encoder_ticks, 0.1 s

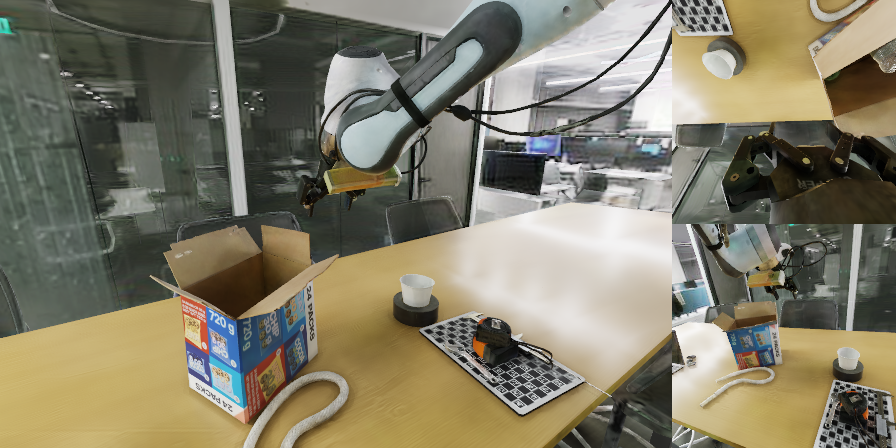R joints -3 17 18 -106 -31 150 36, 722 162 340, 50 -4 -86, 1 100 -4, 88. Camera 58 430 526, 88 -38 -29, -40 -92 -2
2013,2246,2256,839,1699,3750,2453,88

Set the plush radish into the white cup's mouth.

1996,2288,2310,922,1774,3668,2309,88
